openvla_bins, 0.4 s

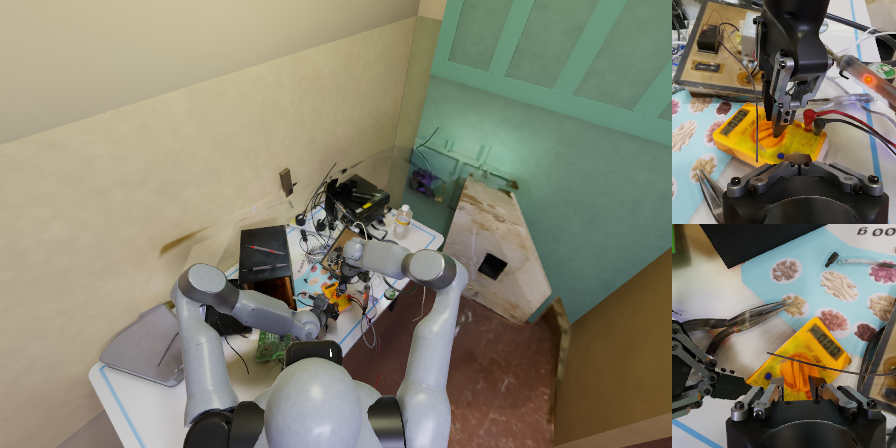R 10 290 1260, -21 65 73, 22 -70 68, 28. L 9 330 1231, 38 2 92, 85 39 -36, 0. Camera 1161, 2 -69 -72

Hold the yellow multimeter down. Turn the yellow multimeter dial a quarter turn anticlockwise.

124 132 134 128 128 129 67 127 136 133 128 128 128 0
